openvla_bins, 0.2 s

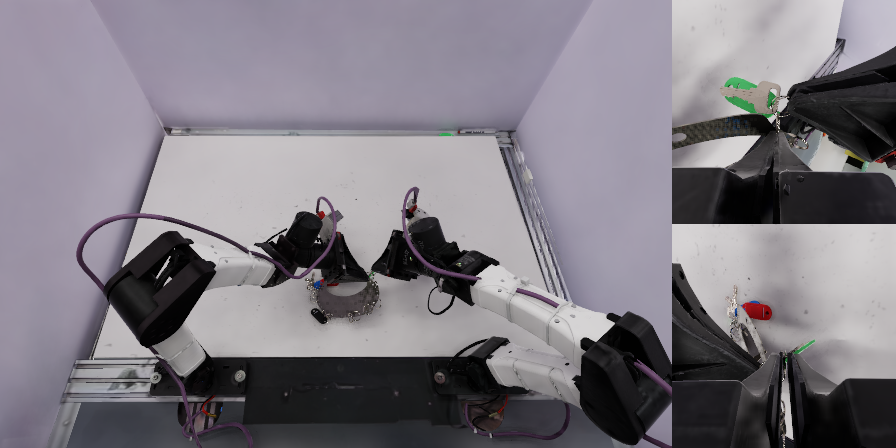R 99 97 814, -51 -8 85, 83 22 52, 3. L 63 118 810, 87 14 48, 48 -46 -74, 1. Camera 854, 0 -52 -86

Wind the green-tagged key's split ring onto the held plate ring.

128 127 128 128 128 128 0 128 128 128 128 128 128 0
